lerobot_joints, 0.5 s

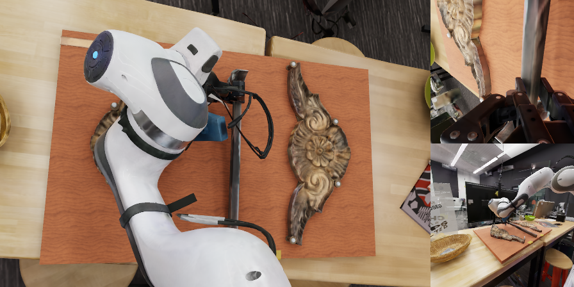R joints 24 20 -11 -100 -45 104 37, 627 -19 86, 3 -75 -66, 12 66 -74, 22. Camera 449 193 732, 12 -24 -96, -5 -97 24
{"j1.pos": 24.5, "j2.pos": 20.3, "j3.pos": -10.9, "j4.pos": -100.4, "j5.pos": -44.8, "j6.pos": 104.1, "j7.pos": 37.5, "grip.pos": 25}

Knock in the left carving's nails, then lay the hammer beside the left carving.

{"j1.pos": 25.7, "j2.pos": 19.7, "j3.pos": -9.1, "j4.pos": -93.2, "j5.pos": -44.4, "j6.pos": 98.2, "j7.pos": 32.2, "grip.pos": 0}
